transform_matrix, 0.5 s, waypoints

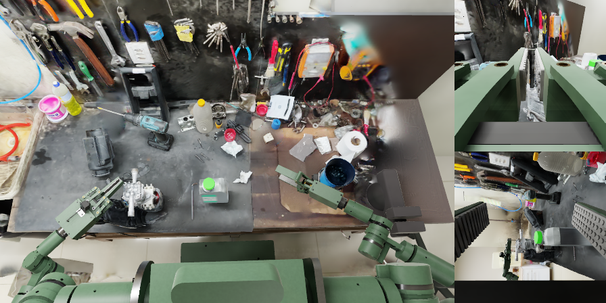R 377 -180 302, 54 81 -21, 0 -26 -97, 85. L 359 366 282, 71 -70 -1, -70 -71 0, 8. Camera 69 -7 1296, 36 0 -93, -2 -100 -1
right matrix: 0.839 0.004 0.544 0.377 -0.525 -0.259 0.811 -0.180 0.144 -0.966 -0.215 0.302; gripper: 0.085
left matrix: 0.005 -0.704 0.710 0.359 -0.008 -0.710 -0.704 0.366 1.000 -0.003 -0.009 0.282; gripper: 0.008

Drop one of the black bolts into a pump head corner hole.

right matrix: 0.839 0.006 0.544 0.377 -0.524 -0.259 0.811 -0.180 0.145 -0.966 -0.215 0.302
left matrix: 0.006 -0.704 0.710 0.358 -0.009 -0.710 -0.704 0.367 1.000 -0.002 -0.010 0.282; gripper: 0.000
